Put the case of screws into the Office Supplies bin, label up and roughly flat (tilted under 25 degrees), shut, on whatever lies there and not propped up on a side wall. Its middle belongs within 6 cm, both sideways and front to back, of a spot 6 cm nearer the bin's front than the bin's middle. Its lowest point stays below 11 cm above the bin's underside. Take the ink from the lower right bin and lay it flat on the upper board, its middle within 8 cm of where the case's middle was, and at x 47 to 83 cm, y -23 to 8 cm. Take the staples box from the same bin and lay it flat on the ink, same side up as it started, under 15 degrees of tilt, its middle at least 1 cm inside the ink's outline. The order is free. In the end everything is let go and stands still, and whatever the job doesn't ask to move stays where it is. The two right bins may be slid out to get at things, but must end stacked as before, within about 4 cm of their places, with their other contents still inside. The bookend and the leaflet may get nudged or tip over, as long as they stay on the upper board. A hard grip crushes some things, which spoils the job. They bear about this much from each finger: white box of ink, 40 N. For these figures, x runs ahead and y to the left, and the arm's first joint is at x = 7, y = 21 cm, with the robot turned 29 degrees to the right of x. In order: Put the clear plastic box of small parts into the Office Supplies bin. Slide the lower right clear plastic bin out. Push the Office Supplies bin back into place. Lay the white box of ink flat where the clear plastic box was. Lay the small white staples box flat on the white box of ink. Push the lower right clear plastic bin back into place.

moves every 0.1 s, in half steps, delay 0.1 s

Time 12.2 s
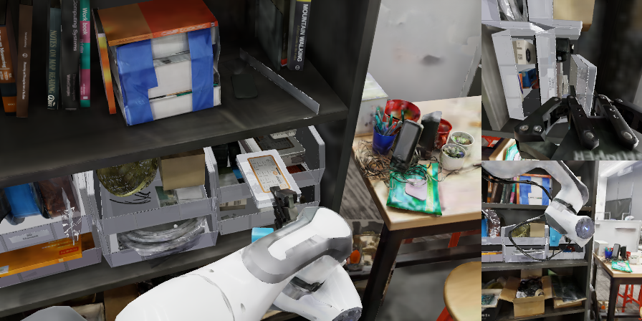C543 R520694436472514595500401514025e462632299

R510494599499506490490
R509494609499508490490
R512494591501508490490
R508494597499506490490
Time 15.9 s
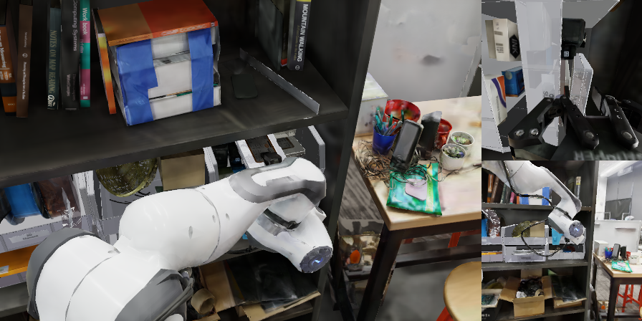C543 R517702469476517596495401516046e461633332

R497510490
R497510490
R497510490
R497510490
R497510490
R497510490
R497510490
R502502464
R510494439
R516486411
R517478387
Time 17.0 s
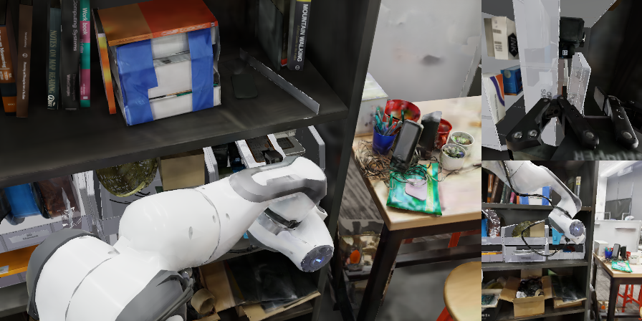C543 R518701468477517596494402516049e461633331

R511480394
R500480408500492494464
R489476425501486482464
R481482445500480468467
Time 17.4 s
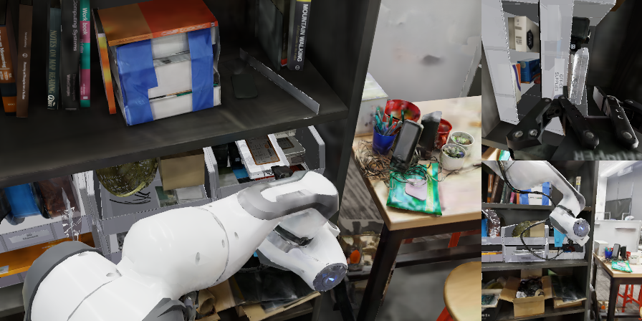C543 R523703455477522595488403520036e462632323

R481488457500476462477
R482496467501476458487
R484500475501474456500
R485502479501474456500
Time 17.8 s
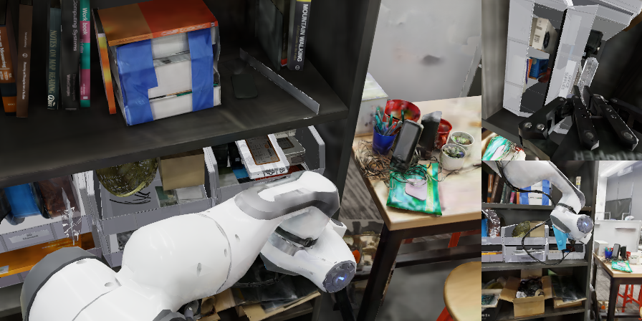C543 R522706451472530591465408520013e463631320

R489502481501474456500
R495504486499476454500
R499506488499476454500
R501508492499476452500
